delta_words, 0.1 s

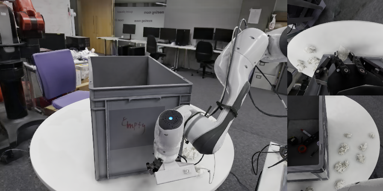R 103 582 604, 4 94 34, -97 12 -20, 45. Camera 649, 2 37 93, 100 -5 0

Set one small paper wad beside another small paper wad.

R right 49 up 35 near 3 tipaway 3 cw 2 tipright 1 close 40
